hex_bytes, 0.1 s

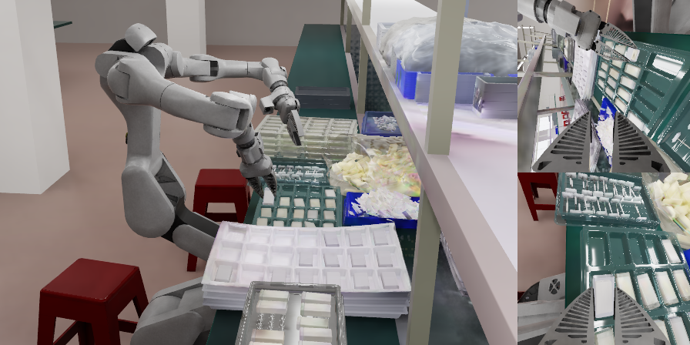R 32 760 1880, 29 87 40, 95 -22 -22, 34. L 141 610 2025, 25 49 -84, -14 87 47, 38. Camera 808, 0 34 94, 100 0 0

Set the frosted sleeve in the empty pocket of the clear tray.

8047F5802800800800978800800800800800800AAD
